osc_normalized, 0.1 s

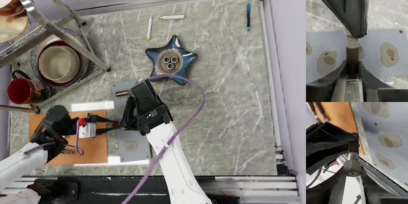R 282 -5 104, -5 72 -70, -16 -69 -70, 25. L 277 42 70, 7 -96 -28, -100 -8 3, 20. Camera 304 -194 707, 10 15 -98, 3 -99 -14

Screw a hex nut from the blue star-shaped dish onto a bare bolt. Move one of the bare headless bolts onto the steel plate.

[-0.005, 0.000, 0.006, 0.000, 0.005, 0.012, 0.00, 0.004, 0.001, -0.006, 0.009, 0.001, 0.012, 1.00]
